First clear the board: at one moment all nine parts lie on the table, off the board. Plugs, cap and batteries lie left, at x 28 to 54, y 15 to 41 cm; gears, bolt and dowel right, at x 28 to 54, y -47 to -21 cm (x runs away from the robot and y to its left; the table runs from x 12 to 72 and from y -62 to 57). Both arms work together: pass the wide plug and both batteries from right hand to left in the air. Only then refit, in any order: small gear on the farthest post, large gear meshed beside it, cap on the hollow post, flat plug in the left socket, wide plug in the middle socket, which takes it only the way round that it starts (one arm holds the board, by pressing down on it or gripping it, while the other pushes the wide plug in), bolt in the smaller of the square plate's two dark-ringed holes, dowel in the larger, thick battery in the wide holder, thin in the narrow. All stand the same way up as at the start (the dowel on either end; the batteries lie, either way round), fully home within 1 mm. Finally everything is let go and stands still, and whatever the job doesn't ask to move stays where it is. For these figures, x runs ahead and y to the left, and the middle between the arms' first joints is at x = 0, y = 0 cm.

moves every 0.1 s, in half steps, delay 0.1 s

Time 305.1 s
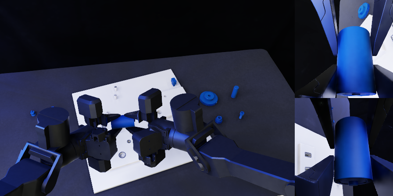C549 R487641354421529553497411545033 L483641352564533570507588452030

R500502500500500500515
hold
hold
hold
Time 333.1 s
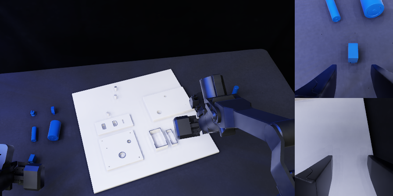C549 R541674370495589545599497517032 L416669337507572570600498492032

L500480498480460461500
L500494508472448449500
L501500513467438442500
L501502513465430442500
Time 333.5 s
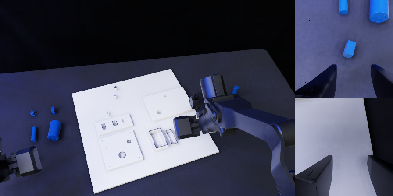C549 R541674370495589545599497517032 L416665337509580560593472523032

L503500515464426447500
L501502513461424451500
L501500515462424457500
L501502515463422462500
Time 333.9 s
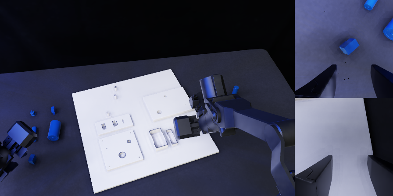C549 R541674370495589545599497517032 L416664341513590540548458577032

L501500515462420469500
L501500513461418473500
L501500513461416480500
L501502513463416484500
